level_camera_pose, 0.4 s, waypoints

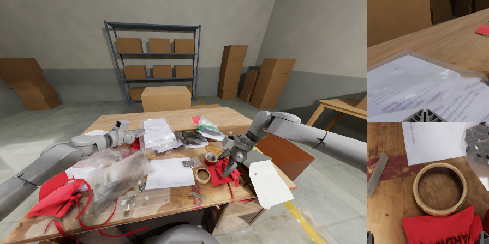R 219 534 382, -38 93 3, 8 0 100, 97. L -275 436 591, 38 39 84, 88 12 -45, 0. Base. Camera 679, 0 52 85, 100 0 0
R555633345462593503508500600097 L431609398538539584588512455000 B500500500

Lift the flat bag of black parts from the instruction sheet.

L452617368562547564560524424000
